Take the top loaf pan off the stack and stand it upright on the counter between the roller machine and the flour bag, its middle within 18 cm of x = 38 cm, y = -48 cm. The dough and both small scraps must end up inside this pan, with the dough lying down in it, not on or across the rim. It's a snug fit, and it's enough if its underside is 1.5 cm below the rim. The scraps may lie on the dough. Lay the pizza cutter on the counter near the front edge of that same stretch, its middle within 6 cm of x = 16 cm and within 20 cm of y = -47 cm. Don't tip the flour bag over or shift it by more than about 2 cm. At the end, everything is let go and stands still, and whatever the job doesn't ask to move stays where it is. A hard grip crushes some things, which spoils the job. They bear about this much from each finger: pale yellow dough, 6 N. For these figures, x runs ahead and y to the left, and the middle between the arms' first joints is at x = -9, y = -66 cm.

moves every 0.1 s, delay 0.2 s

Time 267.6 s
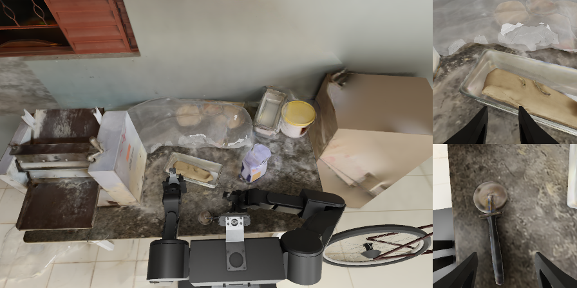C557 R510783348439579509514500599056e617749340 L450769384497547588600500503029e433794281

done
